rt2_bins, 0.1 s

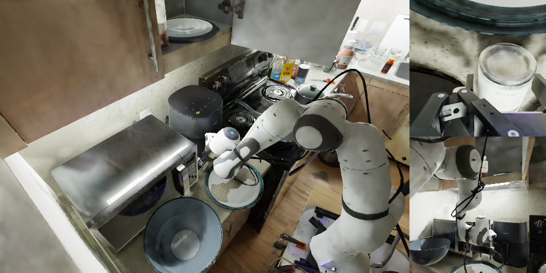R 687 -20 25, 47 7 -88, -11 99 2, 70. Camera 235 532 930, 43 -57 -70, -80 -60 0

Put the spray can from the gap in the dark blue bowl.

0 128 128 128 127 128 128 52
